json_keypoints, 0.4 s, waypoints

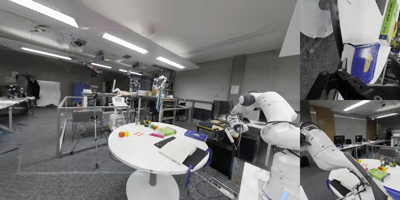R 465 -471 95, 79 32 -52, 48 21 85, 75. Camera 149 871 547, 74 -67 -7, -67 -74 8
{"arm": {"points": [370.4, -509.2, 157.6, 442.6, -481.4, 54.2, 488.3, -461.3, 135.5]}}

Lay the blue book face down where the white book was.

{"arm": {"points": [368.0, -534.5, 99.5, 456.2, -512.2, 7.9, 493.1, -503.0, 95.1]}}
